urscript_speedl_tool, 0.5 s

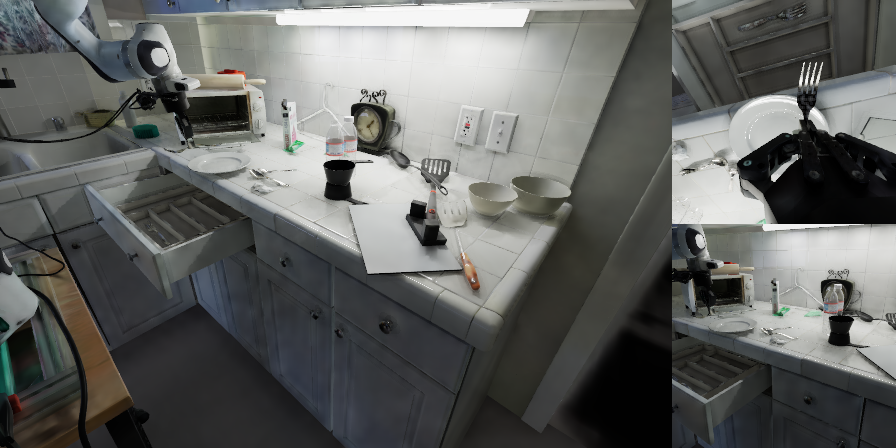R -485 333 1089, 11 99 7, -55 1 84, 6. Camera 419, 1 51 86, 100 -1 0

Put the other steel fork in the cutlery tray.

speedl(in_tool([0.223, 0.168, 0.020, -0.04, 0.01, -0.30]), a=5)
rq_move(255)
